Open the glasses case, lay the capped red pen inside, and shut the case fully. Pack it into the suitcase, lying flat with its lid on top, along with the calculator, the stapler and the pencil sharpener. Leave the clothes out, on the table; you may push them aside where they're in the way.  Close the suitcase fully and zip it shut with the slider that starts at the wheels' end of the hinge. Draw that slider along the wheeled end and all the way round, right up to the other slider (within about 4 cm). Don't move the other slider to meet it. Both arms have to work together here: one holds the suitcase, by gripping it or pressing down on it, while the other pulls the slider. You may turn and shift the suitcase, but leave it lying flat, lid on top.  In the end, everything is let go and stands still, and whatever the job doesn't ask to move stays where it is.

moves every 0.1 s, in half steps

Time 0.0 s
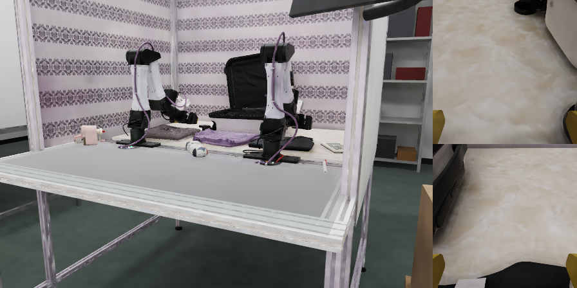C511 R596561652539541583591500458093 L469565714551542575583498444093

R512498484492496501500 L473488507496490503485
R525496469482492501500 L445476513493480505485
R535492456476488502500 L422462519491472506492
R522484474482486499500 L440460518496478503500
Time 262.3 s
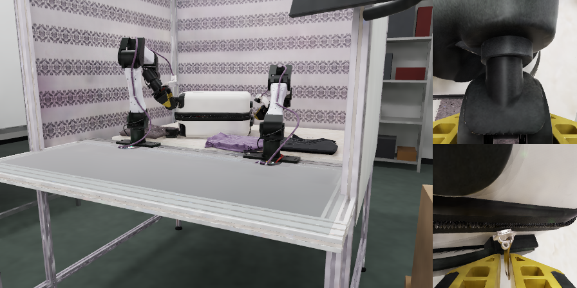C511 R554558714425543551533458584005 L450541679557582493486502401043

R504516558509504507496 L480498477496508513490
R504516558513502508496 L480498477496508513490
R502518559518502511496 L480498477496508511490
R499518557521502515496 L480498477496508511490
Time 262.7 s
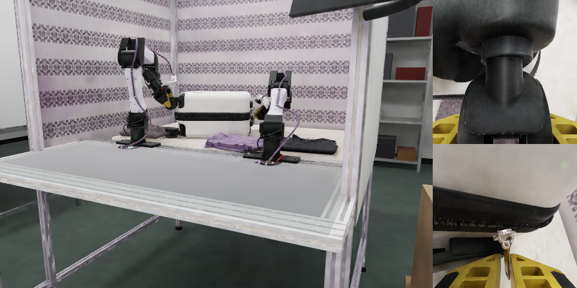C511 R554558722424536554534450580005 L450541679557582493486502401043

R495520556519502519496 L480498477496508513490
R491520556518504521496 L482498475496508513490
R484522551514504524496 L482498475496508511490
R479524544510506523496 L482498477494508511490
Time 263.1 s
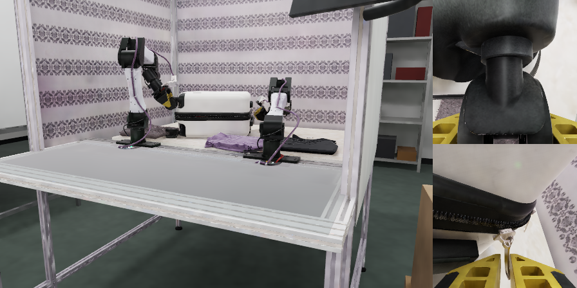C511 R555557730422520559539441571005 L450541679557582493486502401043

R478524538506506521496 L482498475494508511490
R483524529499506516496 L482498475496508513490
R480526526496506515496 L482498475496508513490
R477526522494506513496 L480498475496508511490
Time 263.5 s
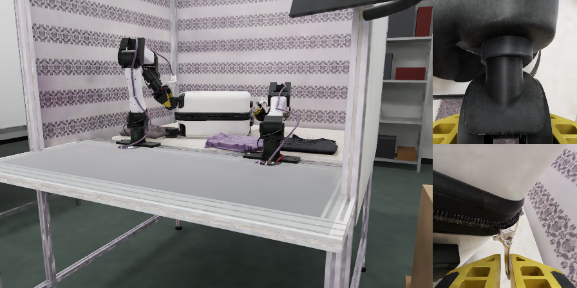C511 R554557733422511561544439567005 L450541679557582493486502401043

R476526524494506513496 L482498475496508511490
R472528527494506513496 L482498475494508513490
R470528529494508513496 L482498475494508511490
R471528523492506511496 L480498477496508511490
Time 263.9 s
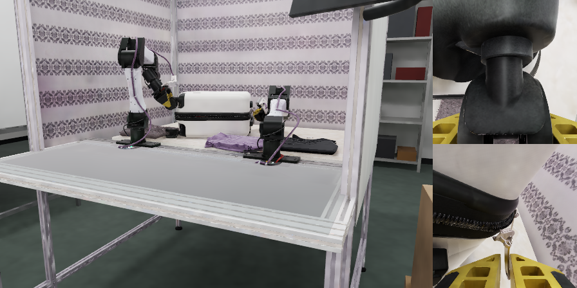C511 R554557735422506562547439564005 L450541679557582493486502401043

R475528518489506508496 L482498475496508511490
R474530514487504506496 L482498475496508511490
R476530514487504506496 L482498475496508513490
R476530514487504506496 L482498475494508511490
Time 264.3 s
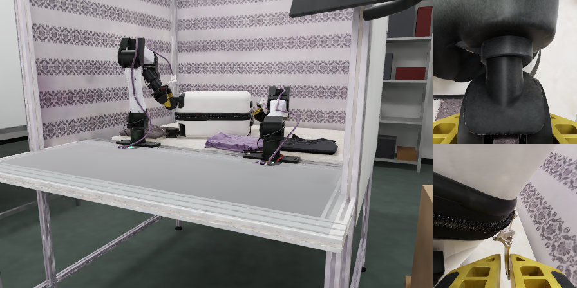C511 R553557736422505563548439564005 L450541679557582493486502401043

R476530514487504506496 L480498475494508511490
R477528510489502506496 L482498475496508511490
R481528505488500504496 L482498475496508513490
R484528499490498504496 L482498475494508513490
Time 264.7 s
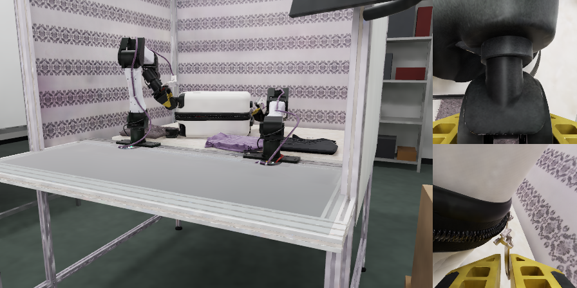C511 R552557738424505565550441563005 L450541679557582493486502401043

R487528496490498502496 L482498475494508511490
R489526494490496502496 L482498475496508511490
R489526494490496502496 L482498475496508511490
R489524494492496501496 L482498475494508513490
R489524494492498501496 L482498475494508511490
R489524494492498501496 L482498475496508511490
R489524494492496501496 L482498475496508511490
R489524494492498501496 L482498475494508511490
R489524494492498501496 L482498475494508511490
R489524494492496501496 L482498475496508511490
R489524494492496501496 L482498475494508513490
R489524494492498501496 L482498475494508511490
R489524494492498501496 L482498475496508511490
R486524498492496501496 L482498475494508511490
R482524503492494501496 L482498475494508511490
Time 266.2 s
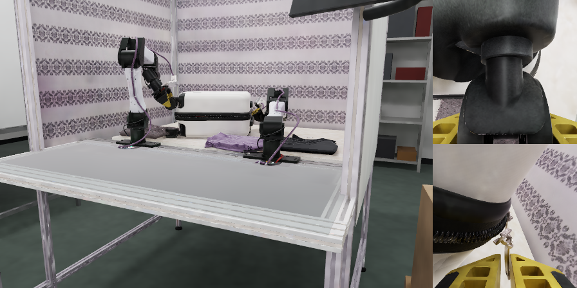C511 R552557738424504565550440563005 L450541679557582493486502401043

R483524505492494501496 L482498475496508511490
R479524508490496502496 L482498475494508511490
R477524510490496502496 L482498475494508511490
R479524510488498502496 L482496475494508511490
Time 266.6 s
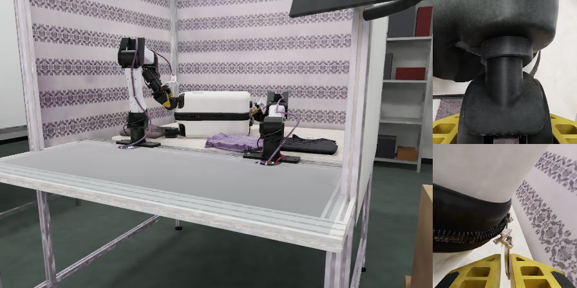C511 R551557739422503563548439563005 L449541679557582493486502401043

R481524507488500502496 L484496474496508511490
R485526505486502502496 L486496474493510509490
R485524505488502502496 L488496474493508509490
R485524505488502502496 L488496474493508509490
R485524505488502502496 L488498474493508509490
R485524505488502502496 L488498474493508509490
R485524505488502502496 L488498474493508509490
R485524505488502502496 L488498474493508509490
R487524504488502502496 L488498474493508509490
R487524504488502502496 L488496474493508509490
R487524504488502502496 L488496474493508509490
R487524504488502502496 L488496474493508509490
R487524504488502502496 L488496474493508509490
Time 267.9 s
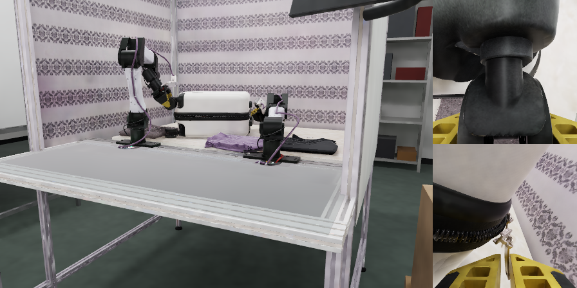C511 R551557739422503562548439564005 L449541679556583494486502401043

R488524500490500502514 L488496474493508509538
R489524496492498501514 L488496474493508509538
R489522494494496501511 L490496473493506507532
R484500486502490500500 L505492479489498496500
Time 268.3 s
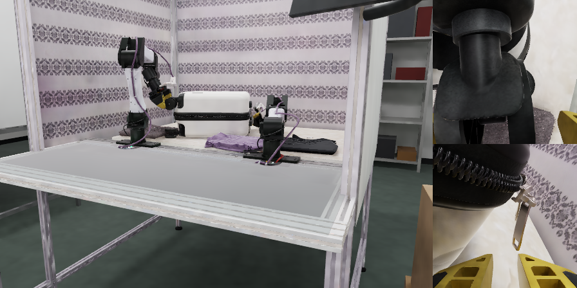C511 R552566740425508565552446566017 L445542677548587491479502402080

R497466480510490498500 L497488492490482491500
R510448474514492498500 L485486507494468489500
R523438468516494497500 L473484519496458490500
R533434464514494498500 L471484521496454490500
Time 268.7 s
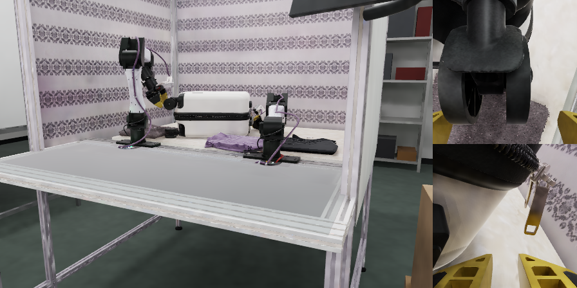C511 R552568739427509568554447565018 L440541678549587496490501401080

R531434468514490498500 L486488514496464488500
R540434469516490497500 L488488516496466488500
R545432468516492497500 L490488516496468488500
R547432466516492497500 L489488518498466488500
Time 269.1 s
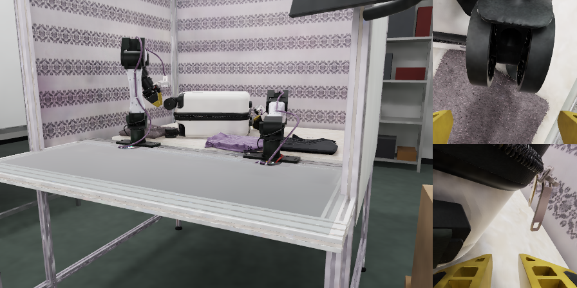C511 R552568737427509568554447565018 L435540680549587502504500400080

R544432470514492498500 L496488515498474488500
R549430476516494497500 L500488514500476488500
R555430475516494497500 L500488514500476488500
R559428474516496497500 L499488516500474488500
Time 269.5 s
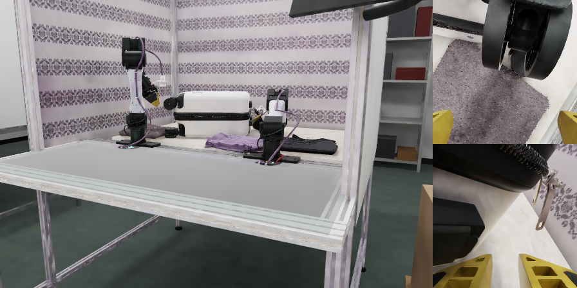C511 R552568735427509568554447565018 L433540680548587505512500401080

R563428473516496497500 L497488517500474488500
R569428474514498498500 L497488519500474488500
R569428476516498497500 L501488518502478489500
R568428481516500497500 L507488517502482489500
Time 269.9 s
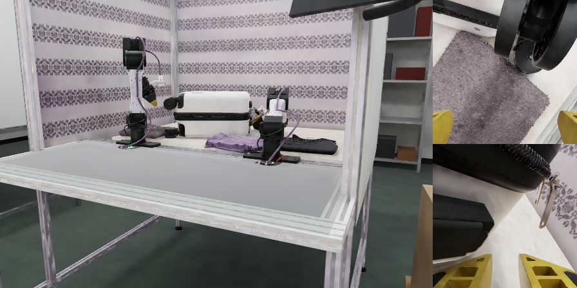C511 R553568734426509567553447566018 L431540681548587508518499402080

R566428483516500497500 L509488517502486489500
R566428485516500497500 L509490517504488489500
R566428485514500498500 L509490517504488489500
R566428485514500498500 L510492514502488489500
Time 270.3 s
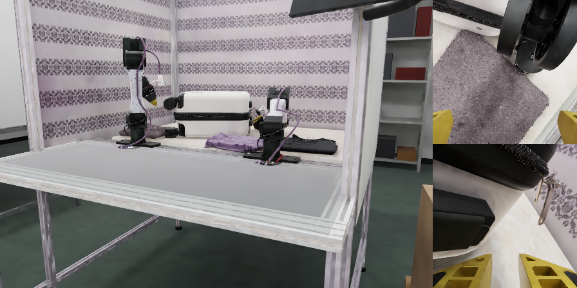C511 R555568733426509567553447566018 L431539681548587509521498402080

R559428488515502495500 L510492514504490489500
R545428493515500495500 L509492515505494491500
R530430497517500495500 L506496513505496493500
R508436501517496493500 L504498510
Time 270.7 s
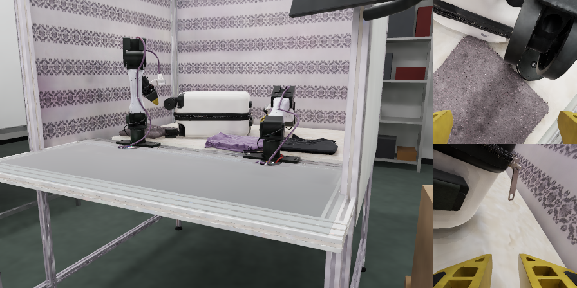C511 R564565731428508569556448564018 L432538682551585511525498403080

R484446503515494493500 L501500506
R478460504513494496500
R479476506508496497500
R483490505506498497500
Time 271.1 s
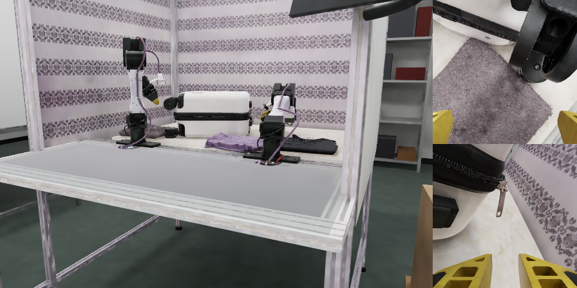C511 R563560731427507568554444563018 L432538683552585513525499403080

R488494504
R497494505
R503494504
R507494503
R507494503
R507494503
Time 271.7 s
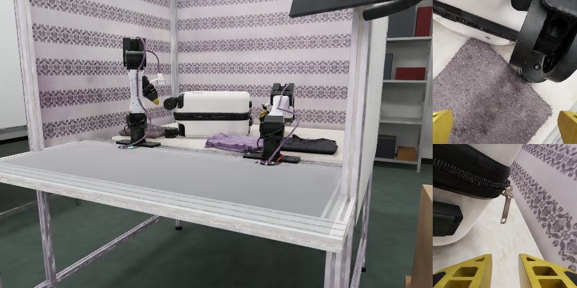C511 R562560731426506567553443563018 L432538683552585513525499403080

R505496503
R505496503
R505498503
R505500503
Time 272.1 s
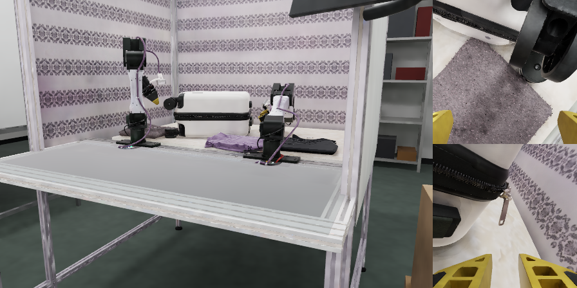C511 R562559731426506567553442563018 L432538683552585513525499403080

R504500501
R504504501
R504504499
R502504500
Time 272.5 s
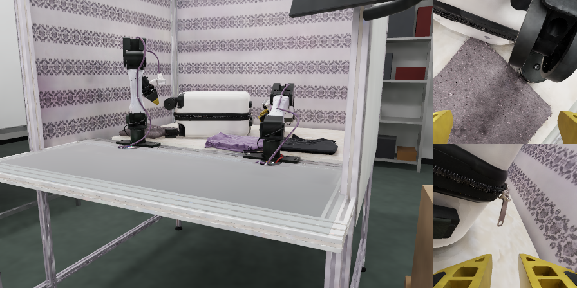C511 R562559731426506567552442562018 L432538683552585512525499403080

hold
hold
R500504500
hold
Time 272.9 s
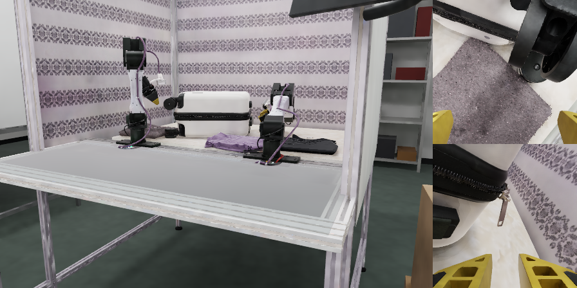C511 R562559731426506567552442562018 L432538683552585512525499403080

hold
hold
hold
hold
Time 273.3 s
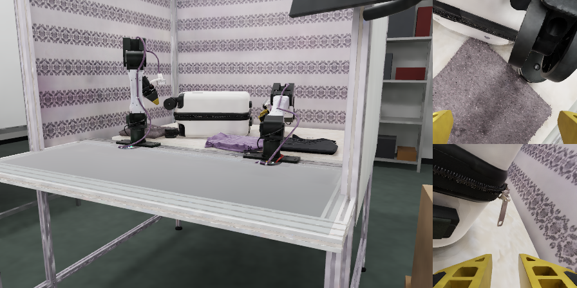C511 R562559731426506567553442562018 L432538683552585512525499403080

done
